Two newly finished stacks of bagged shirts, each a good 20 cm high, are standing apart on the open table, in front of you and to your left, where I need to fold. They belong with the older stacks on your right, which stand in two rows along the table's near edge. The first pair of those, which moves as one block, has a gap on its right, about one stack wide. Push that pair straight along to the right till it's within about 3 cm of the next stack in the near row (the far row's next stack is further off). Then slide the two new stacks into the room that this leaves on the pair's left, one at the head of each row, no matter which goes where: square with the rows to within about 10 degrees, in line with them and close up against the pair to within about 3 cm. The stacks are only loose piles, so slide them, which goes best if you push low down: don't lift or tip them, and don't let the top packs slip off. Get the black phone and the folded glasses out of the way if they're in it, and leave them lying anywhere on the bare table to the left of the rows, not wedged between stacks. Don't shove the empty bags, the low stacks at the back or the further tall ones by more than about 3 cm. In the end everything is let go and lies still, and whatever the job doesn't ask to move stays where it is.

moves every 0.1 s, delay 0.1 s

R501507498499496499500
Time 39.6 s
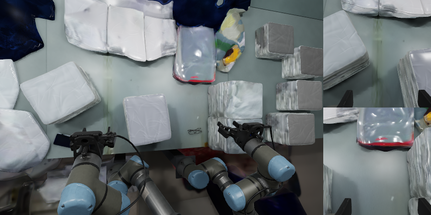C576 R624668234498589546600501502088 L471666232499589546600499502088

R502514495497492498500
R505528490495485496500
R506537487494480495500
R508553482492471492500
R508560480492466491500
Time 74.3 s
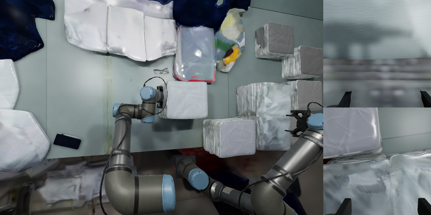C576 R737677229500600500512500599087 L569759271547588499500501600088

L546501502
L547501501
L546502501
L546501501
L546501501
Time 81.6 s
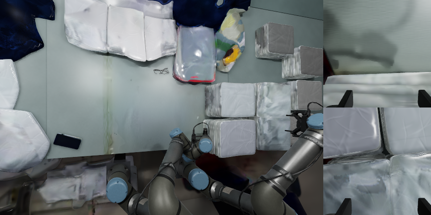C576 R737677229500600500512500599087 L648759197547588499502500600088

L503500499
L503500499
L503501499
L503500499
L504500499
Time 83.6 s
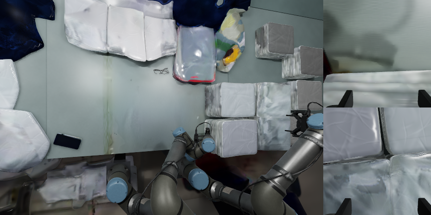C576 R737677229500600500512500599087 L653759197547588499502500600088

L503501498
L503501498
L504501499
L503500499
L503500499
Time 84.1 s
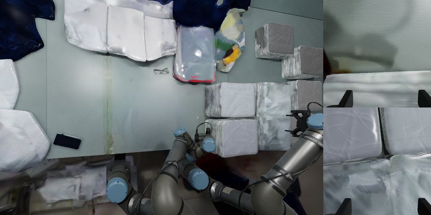C576 R737677229500600500512500599087 L654759197547588499502500600088

L503500499
L503500499
L502500499
hold
hold
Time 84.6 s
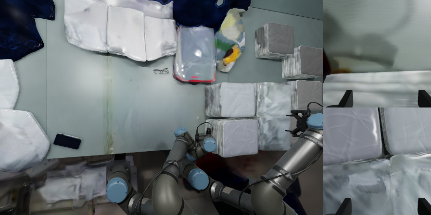C576 R737677229500600500512500599087 L654759197547588499502500600088

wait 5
L493500498
L485500498
L469498499
L460495501
L452481509
L452467517
L460459522
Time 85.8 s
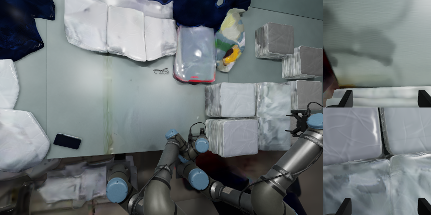C576 R737677229500600500512500599087 L637754200547588499502500600088

L468461520
L479470515
L484478511
L492489505
L497495502
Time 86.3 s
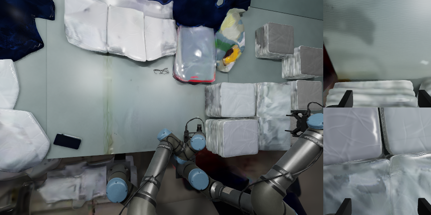C576 R737677229500600500512500599087 L627742207547588499502500600088

hold
hold
hold
hold
hold
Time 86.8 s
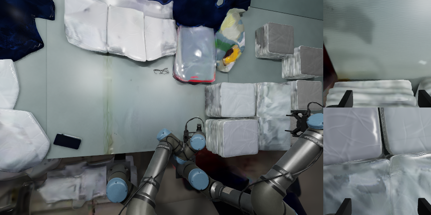C576 R737677229500600500512500599087 L627742207547588499502500600088

hold
hold
hold
hold
hold
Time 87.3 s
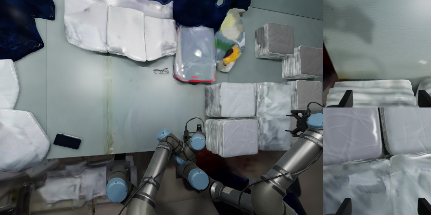C576 R737677229500600500512500599087 L627742207547588498502500600088

hold
hold
hold
hold
hold
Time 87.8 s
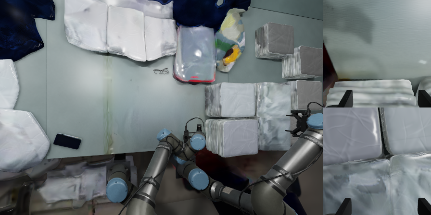C576 R737677229500600500512500599087 L627742207547588499502500600088

done
